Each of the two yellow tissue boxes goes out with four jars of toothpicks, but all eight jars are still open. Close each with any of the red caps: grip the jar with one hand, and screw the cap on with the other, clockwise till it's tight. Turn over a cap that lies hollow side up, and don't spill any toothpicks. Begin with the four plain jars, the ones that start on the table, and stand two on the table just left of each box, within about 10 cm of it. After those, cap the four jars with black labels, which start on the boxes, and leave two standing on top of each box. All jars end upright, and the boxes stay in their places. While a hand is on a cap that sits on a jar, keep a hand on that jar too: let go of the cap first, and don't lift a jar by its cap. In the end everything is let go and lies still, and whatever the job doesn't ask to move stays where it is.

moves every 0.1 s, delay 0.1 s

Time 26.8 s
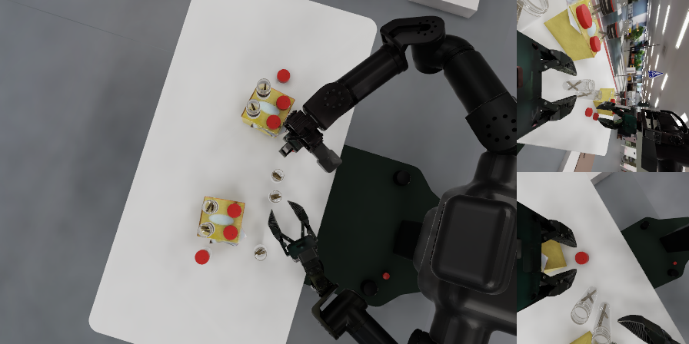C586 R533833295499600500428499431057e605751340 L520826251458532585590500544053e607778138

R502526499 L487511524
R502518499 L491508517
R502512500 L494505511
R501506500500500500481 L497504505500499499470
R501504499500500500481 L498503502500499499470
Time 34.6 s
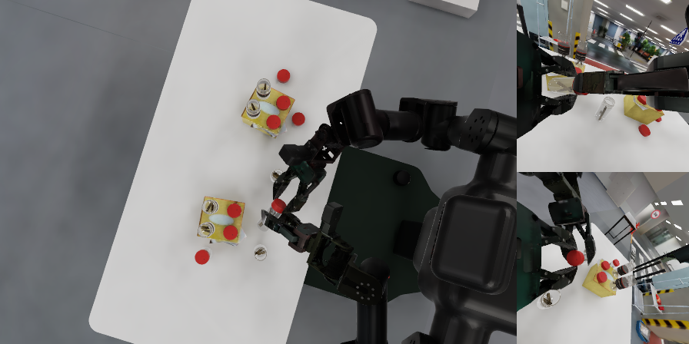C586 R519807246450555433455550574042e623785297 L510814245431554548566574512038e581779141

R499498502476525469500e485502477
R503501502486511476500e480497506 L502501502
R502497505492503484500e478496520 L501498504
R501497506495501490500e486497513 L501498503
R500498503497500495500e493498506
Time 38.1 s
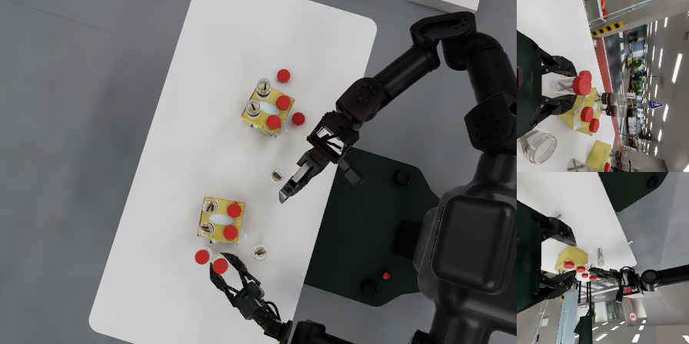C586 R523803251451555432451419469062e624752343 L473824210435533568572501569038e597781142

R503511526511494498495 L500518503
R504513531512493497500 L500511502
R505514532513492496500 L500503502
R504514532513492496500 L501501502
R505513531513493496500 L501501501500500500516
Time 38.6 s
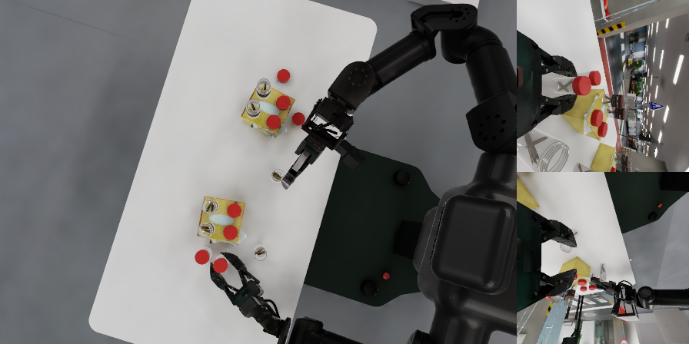C586 R526808264464571439452430447057e621748346 L473830210434532568572500569038e596782144

R505514532513493496500 L502501501500500500516
R505514531512492497500 L508497495501500500513e505496490
R504514532513492497500 L513494489501500500506e511493485
R505513530513492496500 L519491483499501500500
R504513530512492496500 L522488481
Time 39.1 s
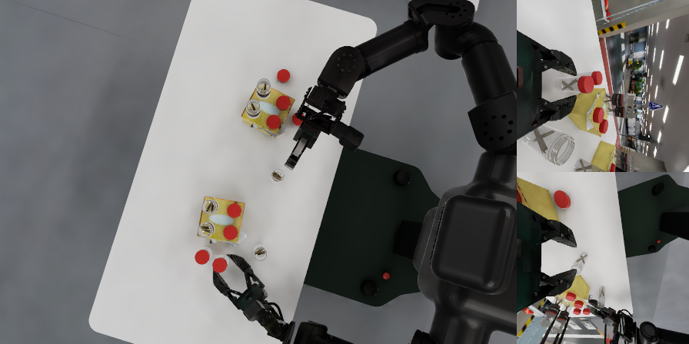C586 R530815280477586454458448425057e615744347 L477829207434532568572500569053e599780140

R504514531513492497500 L526492482499503499500
R505514531513493497500e489502496 L530497486498505498500
R506513529512492496500e489503496 L531498489497505498500
R505513529512492496500 L533499493498506498500
R504513530513493497500 L534500498498506498500
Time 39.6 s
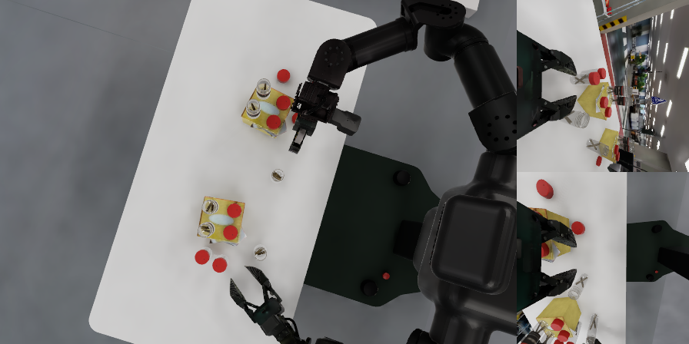C586 R533822296489596472468470410057e610743345 L491827200440536571577500564053e609774131

R505512528512493497500 L531500500497505498500
R503508517507495497500 L520498502498504499500
R502507514506496498500 L515499504499503500500
R503508515507496498500 L515499507499503500500
R504507514506496498500 L515500508499503499500
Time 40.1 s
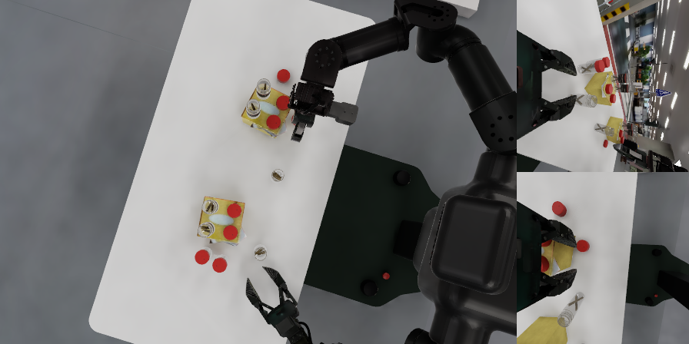C586 R535827307496599488477488403057e605743344 L503827200446540574581500559053e615769127

R503506511505497498500 L512500507499503499500
R502504508503498499500 L508500505
R501503506503498499500 L507499505499502499500
R501503507503499499500 L507499505
R501504506503498499500 L507499506
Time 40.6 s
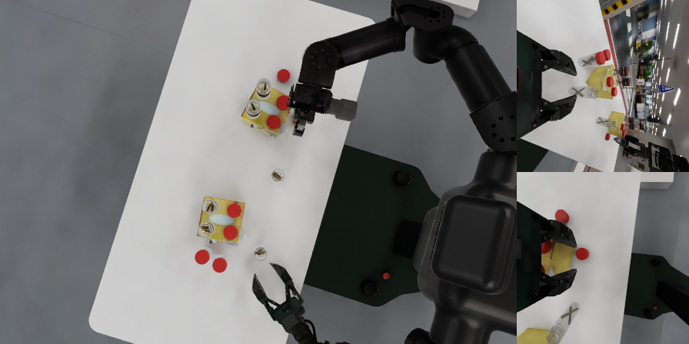C586 R536829312498600495482495402057e603742344 L508827203449542576583500556053e616768126

R502504507503498499500 L507501506499502500500
R502504506503498499500 L507500506
R502503505 L505499504
R501502502 L503500502
hold
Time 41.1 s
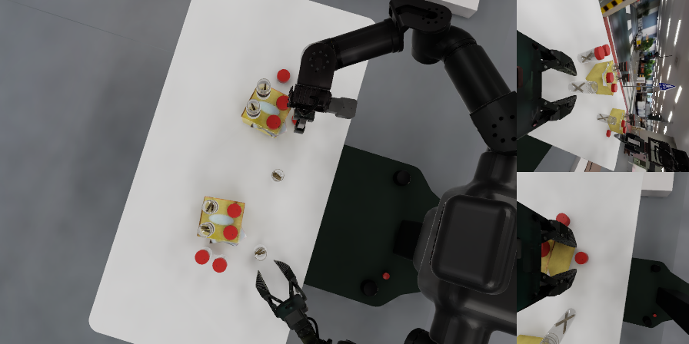C586 R537830315500600499484499401057e602743343 L510827205451542576584500554053e617767126

hold
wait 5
R500510499 L495504513
R499521499 L489509525
R501525498 L485510528
R502524499 L485510525
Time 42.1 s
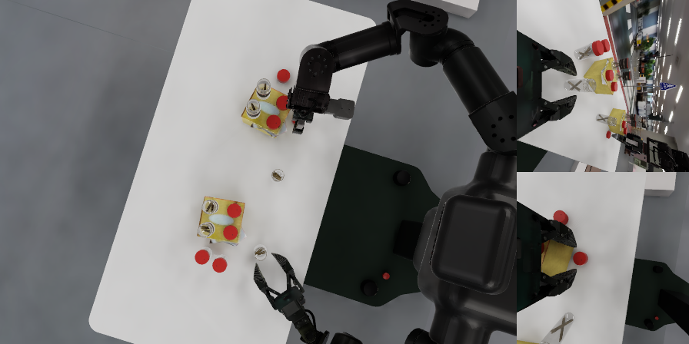C586 R536836315499600500485500401057e601744342 L508829211451543576584501554053e614770128

R502518500 L488507517
R502512500 L492505511
R501506500500500500480 L496504505500500499470
R501504499500500500480 L498502503500500499470
R501502499500500500485 L499500501500500500477
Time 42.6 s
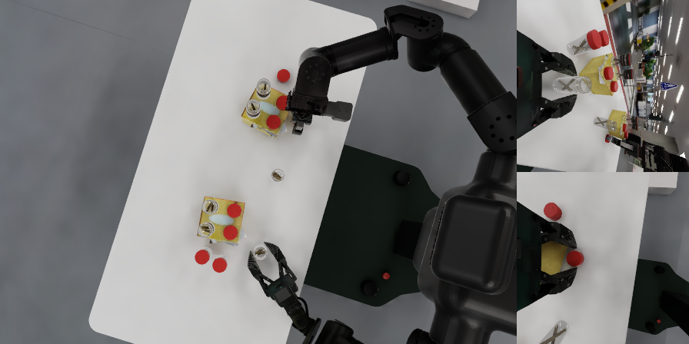C586 R536842315500600500485500401048e601747340 L504832218451543576584500554043e609774132

R501501499500500499495 L499500500500500500486
R501492498499501499500 L499500500500500500486
R501482497499502499500 L499500500500500500486
R500473494496506499500
R500469489493510499506
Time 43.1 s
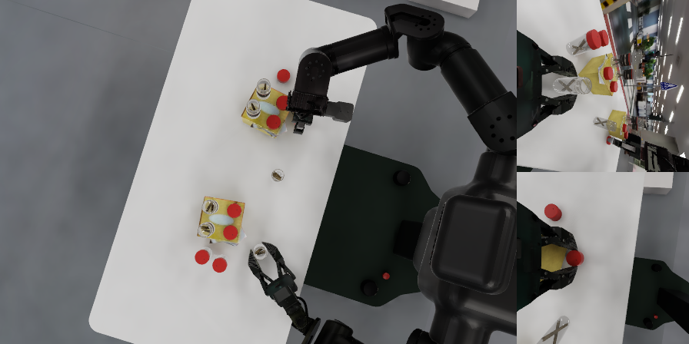C586 R537838313502600497482498402042e601746341 L503832218451543576584500554038e609775133

R501469487491513498500
R502469484489514497500
R502470484489515497500
R502470484490515497500
R504470483490514496500
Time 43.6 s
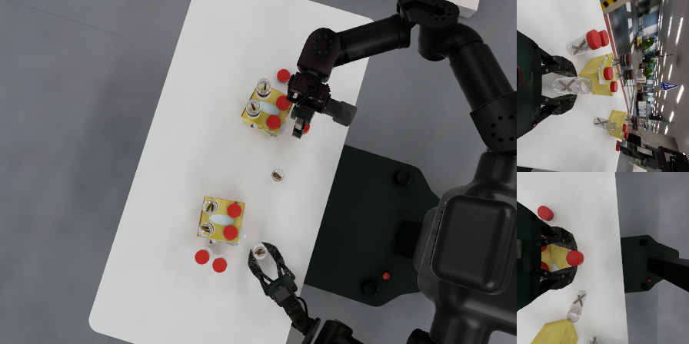C586 R538822305504597478457481412042e607742345 L503832218451543576584500554038e609775133

R504470482489514496500
R503470483489514497500e518497506
R504470483490514497500e519497506
R504470482489515497500
R504470482489514496500
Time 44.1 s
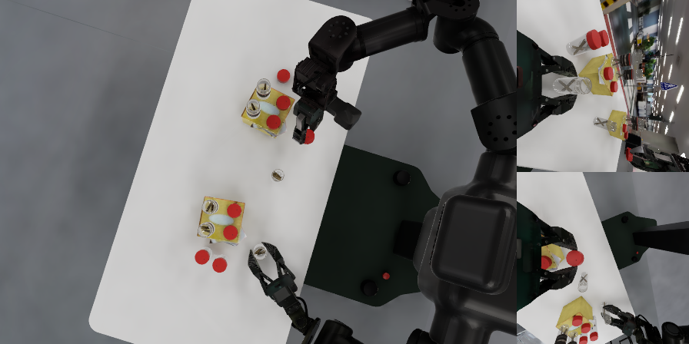C586 R539806295501591458433469432042e615739349 L503832218451543576584500554038e609775132

R504470482489514496500 L500492501
R503469481489514497500 L501484502499500501490
R504469482490514497500 L500479506495500505490
R504470482490514497500 L501480510491500508490
R504475485491511497500 L503481516488500510490
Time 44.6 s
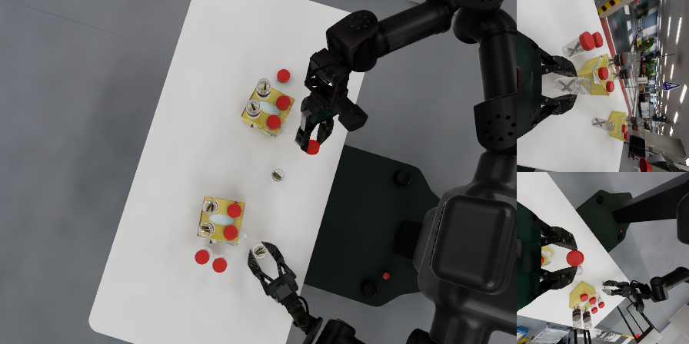C586 R541791285493580440416463461042e624733352 L503827219449545573584507554038e609774131

R504480488493509498500 L504484518487500511490
R497493486496504504500 L505484520487501511490
R492505484499500509500 L504484520486501511490
R489512478499498512500 L504483521487500512490
R487515474499498514500 L504484522487500512490
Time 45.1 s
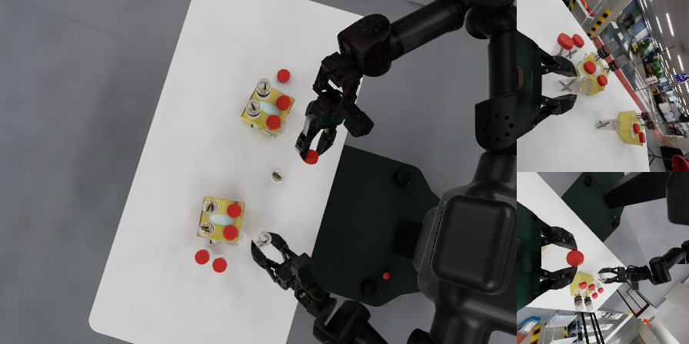C586 R538786278480574435416454473042e629731353 L504820226438552559579537550038e606774132

R487516472499498515500 L505490520487501511490
R488516472499498515500 L504491519487501511490
R487516472499498514500e497525491 L504496517486501511490
R487516472499498514500e496527489 L504496519487501511490
R486513474499498514500 L504499517488500510490
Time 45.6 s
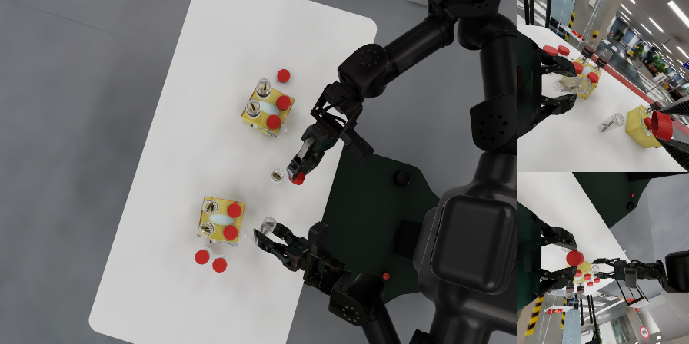C586 R529794264462565434434431471042e627739350 L505817233427551545567564537038e598779137

R489512480499498511500 L504499515490500508490
R492511483499499509500 L503499512492501507490
R493510487500500506500 L503499510494501505490
R495508489500500503500 L504499508496500503490
R495506492499500503500 L503497507497500502490
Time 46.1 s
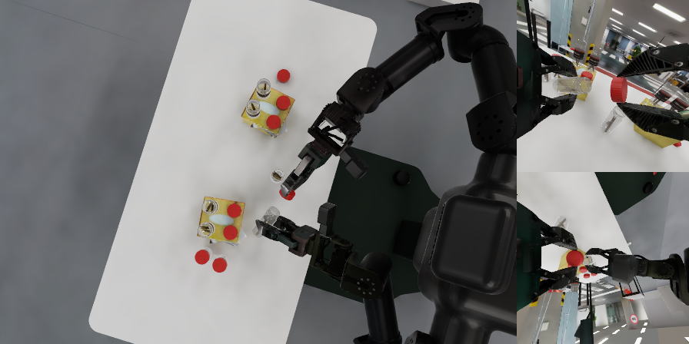C586 R523799255452557433448420470042e625748346 L506816239420548536558577526038e592782145

R496505494 L502498505
R498505495500499502500 L501498505498500502490
R498504495 L501499504
R497505495 L503498505e506502506
R497504495 L503497504e508502505
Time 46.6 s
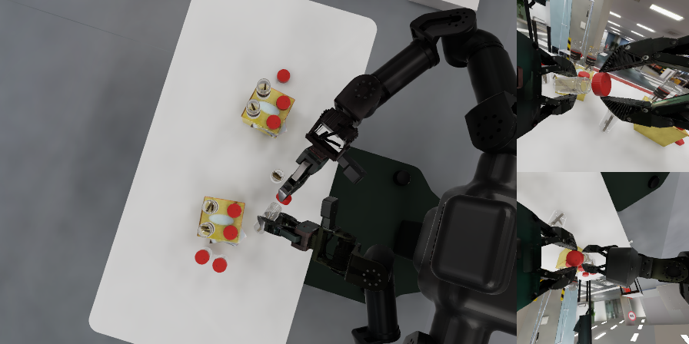C586 R522801252450554432452418470042e623751344 L506815241419547534556580523038e590783149

R497503497 L503499503
R498502500 L501499501
L501500501
hold
hold
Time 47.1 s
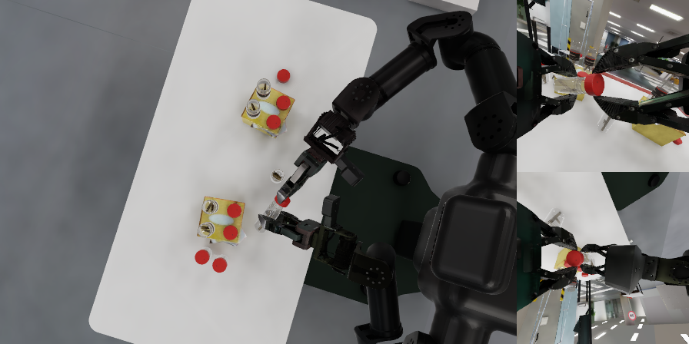C586 R521802251450554432451418470042e622753343 L507814242419547534556580523038e592784150

hold
R497504497
R495508494
R495508493
R495506495
R495504495
R497503497
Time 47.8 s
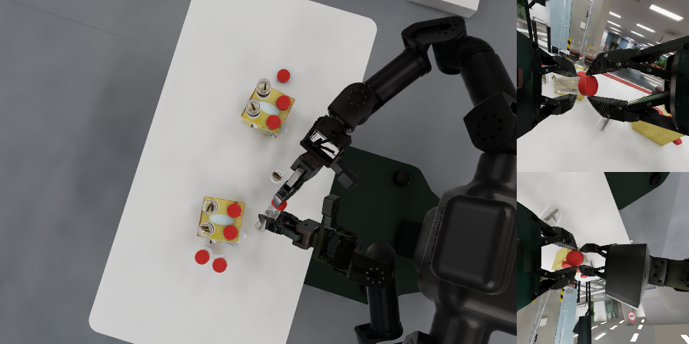C586 R518805248451554432452418470042e620755341 L507814242419547534556580523038e592784150

R498502497 Le507501501
R498503497 Le508501502
R499502498488513484500 L500500499
R500501500477526468500 L500499501
R501500500474530463500 L501498501
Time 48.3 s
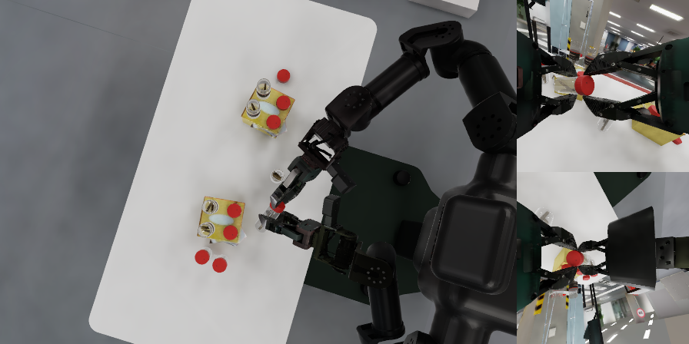C586 R517807246451554432435425488042e620758338 L508815242419547535556580523038e594784151

R500498500473530463500 L500498500
R500497500473530464500e512526477 L500498500
R499497500473530465500e510530469 L499498500
R499496501472531464500 L499498500
R499496501473531464500 L499497501
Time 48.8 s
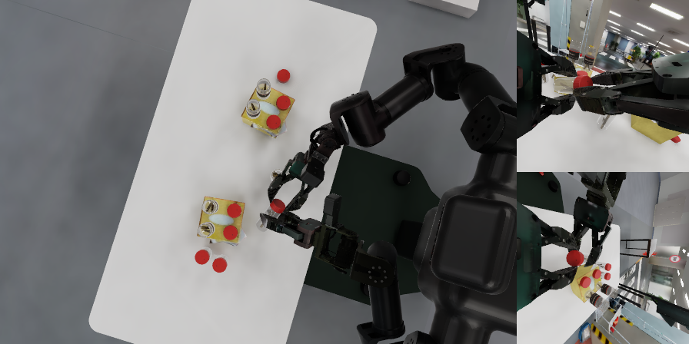C586 R518808246451555432417495556042e624770326 L508815243419548535557579523038e594784151

R498495501473530464500 L499497501e507501503
R498495501472531464500 L498497500e508501502
R496496502483519480500
R496496502494506496500
R499499502 L502501501
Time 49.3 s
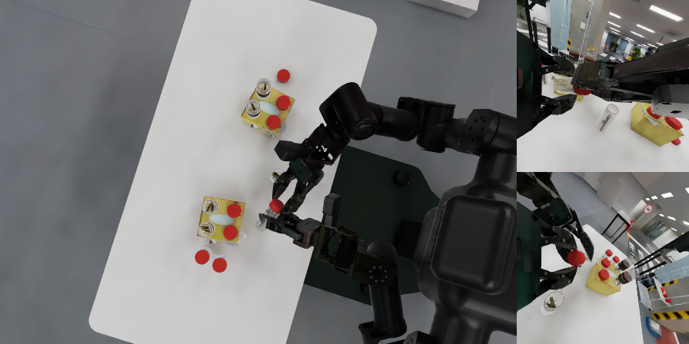C586 R518807246451555433461556574042e620784297 L508813243419547534556580523038e595785152

R499499502
R499499502
R498499502
R499499502
R499499501
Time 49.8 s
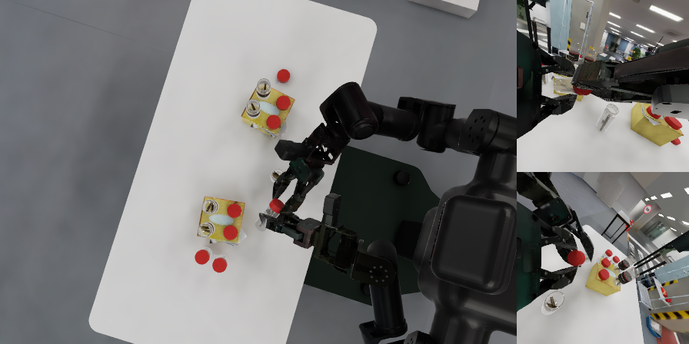C586 R518807246451555432462556573041e621784298 L508813243419547534556580523038e595785152

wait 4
R499499501500500500514
R500499502500500500514
R500499501511487516511
R503502498523473531505e515466587
R513510495530468533500e509458581
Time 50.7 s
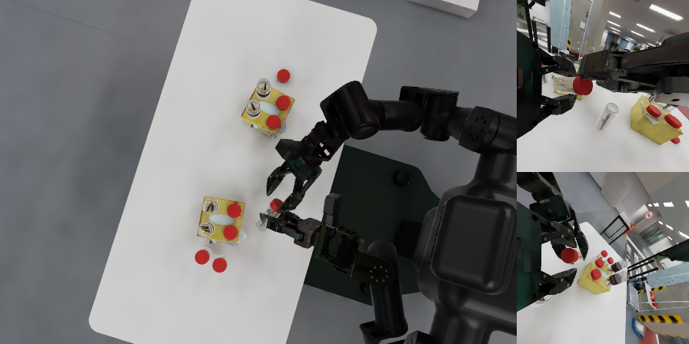C586 R514804248447552433445539574054e622781308 L508814243419547534556579523038e596785152

R515512493530468532500
R513513495529469533500 L498498499
R511514499528470533500 L498498499
R509516502529471532500 L498498499
R506515504529472532500
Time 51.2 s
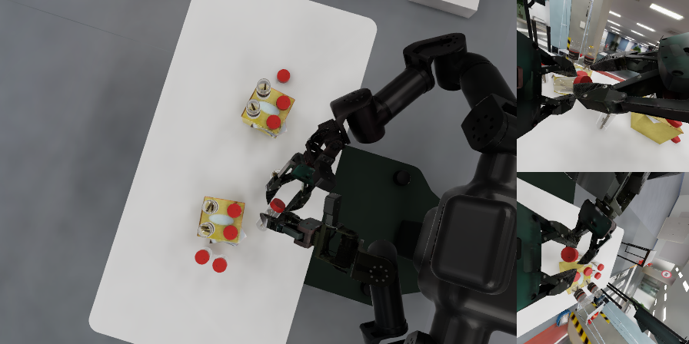C586 R517803245449551431416454528055e624764334 L508814243419547534556579523038e596785152

R503512504516485517482
R502510503504497502482
R502506501501500499486
R501504501501500499494
R501504501
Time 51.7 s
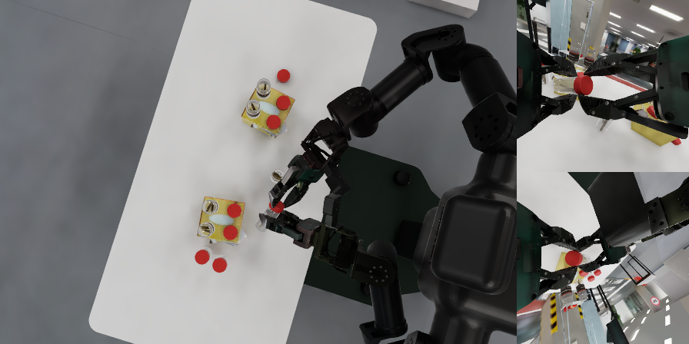C586 R518806246450553432426433502042e622759338 L508814242419547534556580523038e596785152

R501504501
R500503501
R500503501500501499506
R500503501
R500502501
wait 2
R500501501494507491500
R500501501487514482500
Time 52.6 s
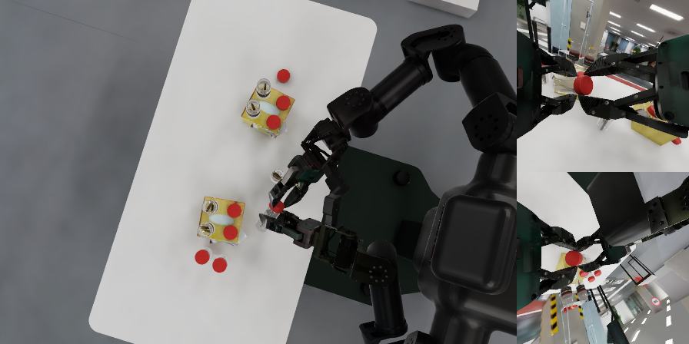C586 R518806246451554432423436505042e622760338 L508814242419547534556580523038e596785152

R500500501492509489500
R500499499498502498500
R500498499
hold
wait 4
R501499499500500500522
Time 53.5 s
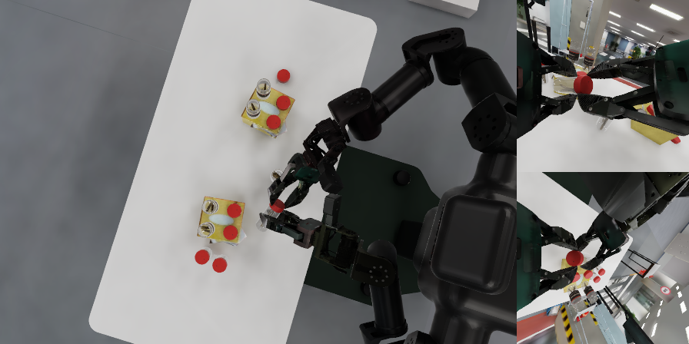C586 R518807247450554432417447518042e623761336 L508814243419547534556580523038e596785152

R501499500500500500521
R502498500500500500516
R502497501500500500507
R506494509 L496504497
R510491515501499500500 L492508494501501498490
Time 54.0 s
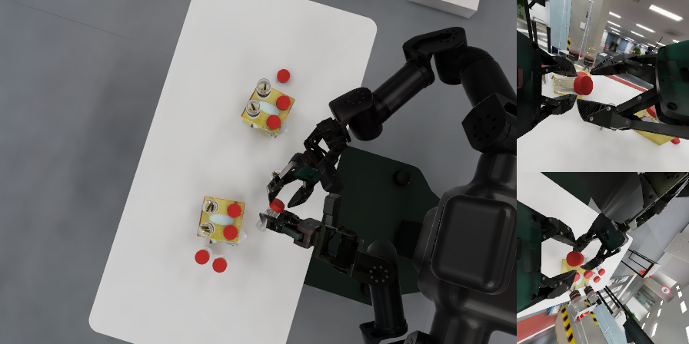C586 R519806247451554432417447518062e624760337 L508814243419547535556580523038e595785152

R511495524504496500494 L490503504504502495490
R512500528506494500493 L489495515507503493490
R509507534508493500495 L489486527510504491490
R508509535509492500500 L489485529510504490490
R507511537509492501500 L489485533511505491490
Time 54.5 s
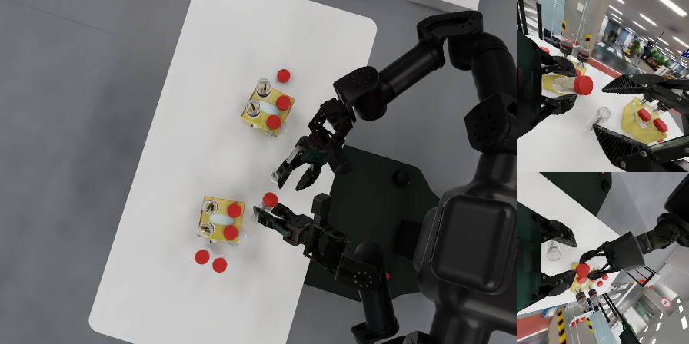C586 R525806260458560432415447505057e628752344 L504813250428553545567569527038e591785154

R508510536509491501500 L489488532511504491490
R508511537509492500500 L488494531510504490490
R507510536509492500500 L488497533510504490490
R508511536510492499500 L488499532510504490490
R507511536510492500500 L489500533510504490490e480498516
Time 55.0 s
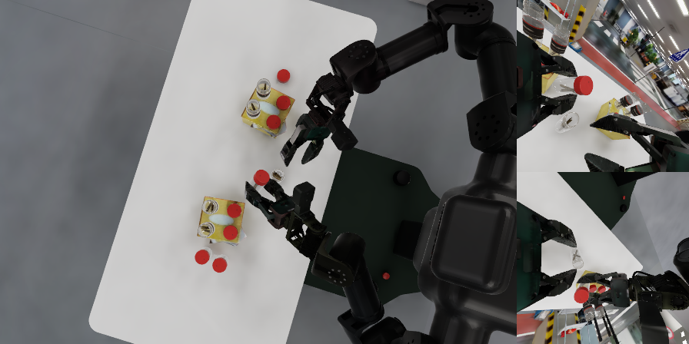C586 R530811277469571437417447482057e628745348 L499809268443554561581549532038e585786164

R508511535509491500500e499498501 L489503531510504490490e477497514
R509511535509492499500e498499500 L488503531510504490490
R507510535508492500500 L489513528510504489490
R508510535508491500500 L491520526510504489490
R507510536509492500500 L492527522509504489490e480494504
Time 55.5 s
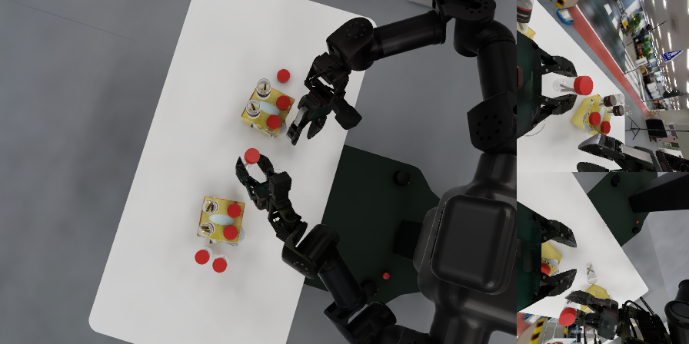C586 R536816295479580444422452460057e627743349 L495812285459550576591526532038e577785173

R508511534509492500500 L492527523510504489490e475492503
R508511533509492500500 L490527520508504490490
R508510534509492500500 L493528521508504490490
R509510533509491500500 L495527516507503493490
R509510534509491500500 L496528508504502495490e480491507
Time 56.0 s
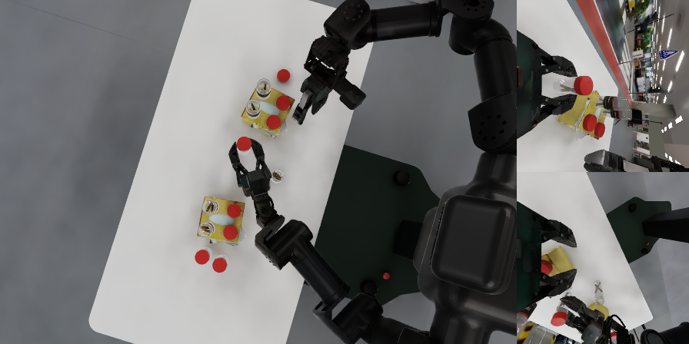C586 R541822312487589456431460440057e624742349 L492824297473541587596504527038e568782179

R508510534508492500500 L498522503501501496490e481492499
R508510534508492499500 L498515500
R508510533509492499500 L500506500
R508509533509492500500 L501503500
R507509532508491500500 L502502500500500500517e490496492
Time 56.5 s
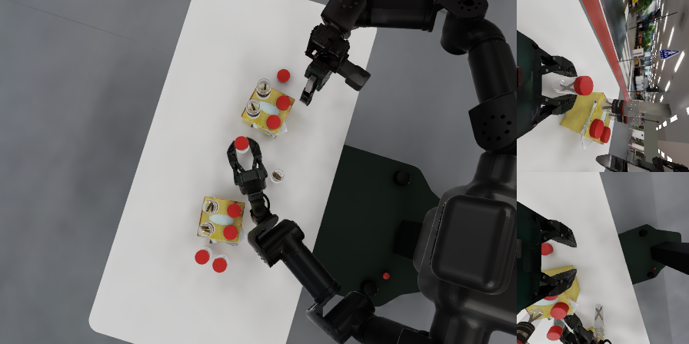C586 R546827330495595469442472424057e619741349 L491831299476540588597500526038e563780180

R505508531508491500500 L502502499500500500517e488495490
R491505525508492501500 L503495492499501500514
R480502520508492501500 L504486487500500500506
R470499512508492501500 L505478480
R467498510508492501500 L507475477
